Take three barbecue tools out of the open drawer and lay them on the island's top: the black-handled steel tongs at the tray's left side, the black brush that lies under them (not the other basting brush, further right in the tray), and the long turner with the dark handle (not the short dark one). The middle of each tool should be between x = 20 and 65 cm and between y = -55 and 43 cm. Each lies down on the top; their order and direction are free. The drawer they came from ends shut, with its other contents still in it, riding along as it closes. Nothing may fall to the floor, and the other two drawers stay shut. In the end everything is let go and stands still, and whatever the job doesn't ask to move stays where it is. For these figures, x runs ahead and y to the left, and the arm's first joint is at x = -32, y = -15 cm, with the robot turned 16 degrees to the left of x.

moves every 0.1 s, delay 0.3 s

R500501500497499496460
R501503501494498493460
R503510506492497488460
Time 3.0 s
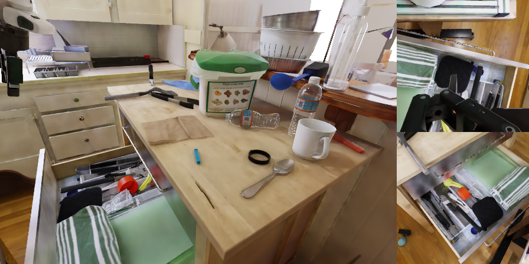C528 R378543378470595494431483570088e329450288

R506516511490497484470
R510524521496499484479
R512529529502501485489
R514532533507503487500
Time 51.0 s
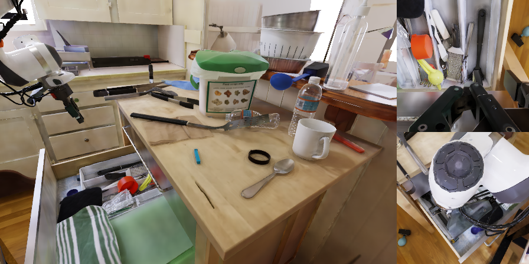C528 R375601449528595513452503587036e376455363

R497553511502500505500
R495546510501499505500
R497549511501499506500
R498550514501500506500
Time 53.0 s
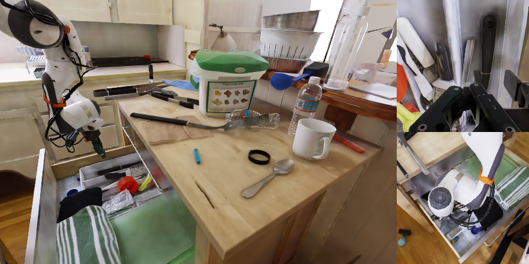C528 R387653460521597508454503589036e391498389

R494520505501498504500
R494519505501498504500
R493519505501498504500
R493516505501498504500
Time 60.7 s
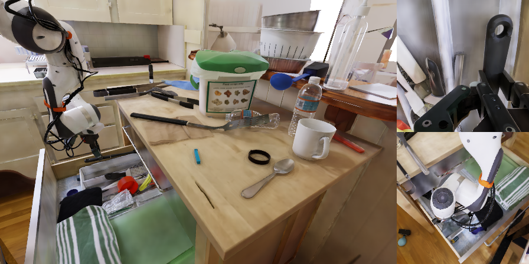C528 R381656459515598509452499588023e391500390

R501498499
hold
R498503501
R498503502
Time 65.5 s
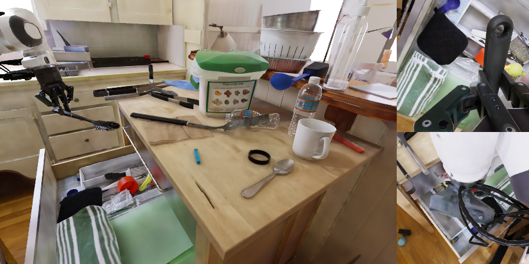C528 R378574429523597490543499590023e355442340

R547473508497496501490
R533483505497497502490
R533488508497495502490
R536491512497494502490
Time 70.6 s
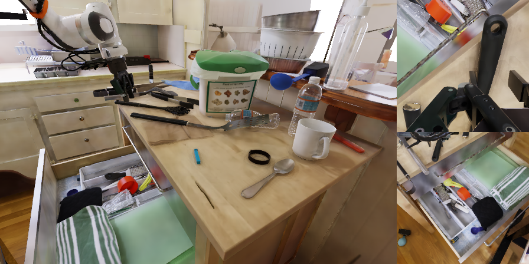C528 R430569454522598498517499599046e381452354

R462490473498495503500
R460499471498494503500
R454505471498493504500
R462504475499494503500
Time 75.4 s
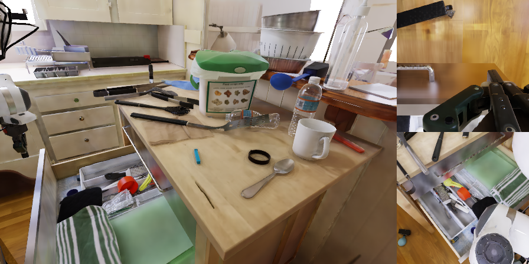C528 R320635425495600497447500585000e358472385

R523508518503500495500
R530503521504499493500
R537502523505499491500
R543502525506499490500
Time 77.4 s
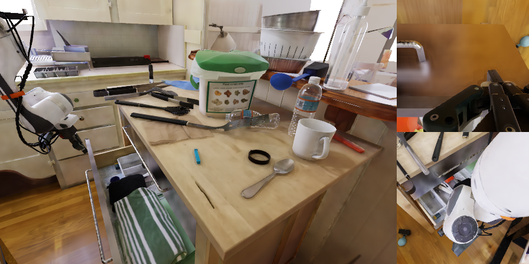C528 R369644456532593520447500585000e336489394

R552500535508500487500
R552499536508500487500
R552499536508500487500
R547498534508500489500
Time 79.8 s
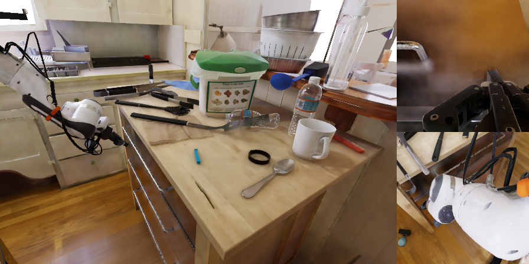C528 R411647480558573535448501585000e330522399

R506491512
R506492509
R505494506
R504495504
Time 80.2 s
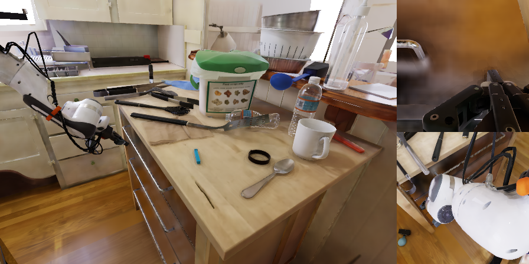C528 R411646482559573536447501585000e331522399

R504495504
R504494504
R504495504
R504495504
R504495504
R504495504
R504495504
R504495504
R504495504
R492491497
R480487490
R464475479501500500540
R448466466501501500540
R447460461500502501540
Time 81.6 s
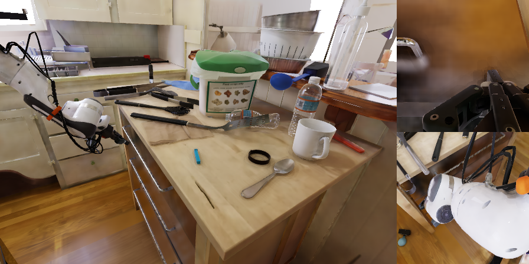C528 R411645483559572537447501584000e328521398

R452456459500503502540
R468467464500503503540
R483478469499504503540
R492490474499504503540
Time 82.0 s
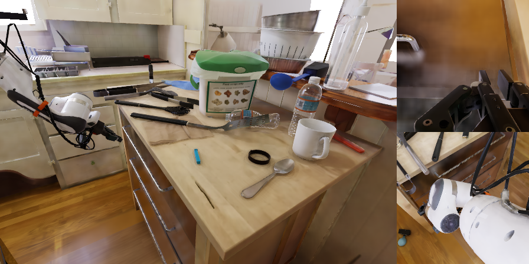C528 R399636480560570539444501583029e318517394

R495497478499503503540
R495499481499502503532
R493499483499502503523
R492498486499501503514
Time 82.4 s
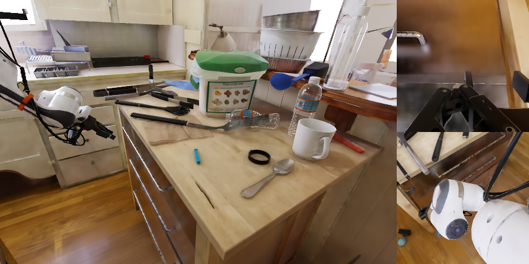C528 R396631476560570538446500584065e313511390

R492497491499501502505
R494498495
R497499498e498498499
Re499501499
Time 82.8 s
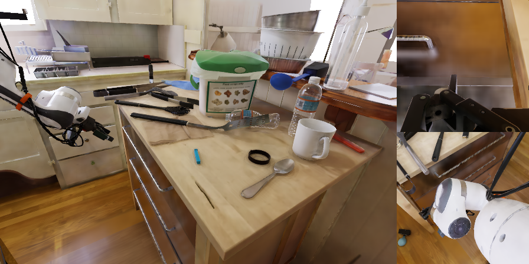C528 R395631472560571537447501585088e312510390

R501502500
R501503501
R502502502
R502501503
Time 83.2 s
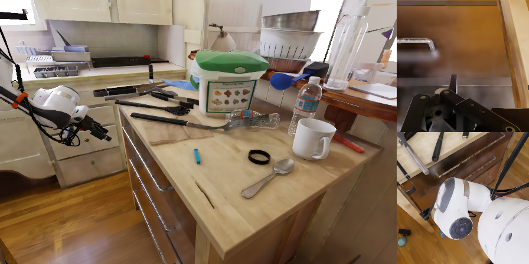C528 R394630471559572536448500585088e311508389

R502501502
R502501502
R502501501
R502502501
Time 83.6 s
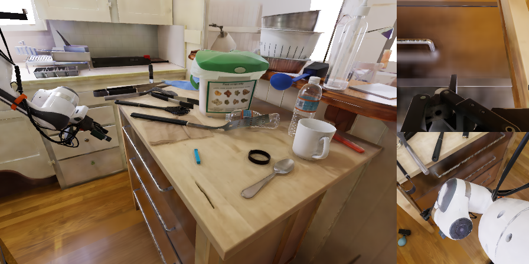C528 R394630472559572536447500585088e311508389

R502502501
R502502501
R501501501
hold
R500500502
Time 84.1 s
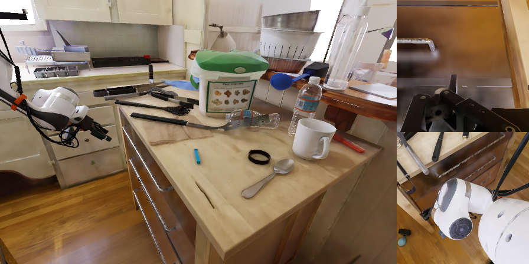C528 R394630472559572536447500585088e311508389

R500500502
R500500502
R500500502
R500500502
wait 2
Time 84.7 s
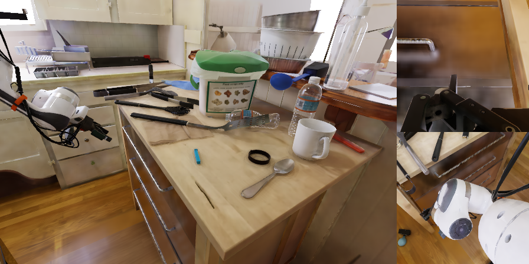C528 R394631472559572536447501585088e311508389

done
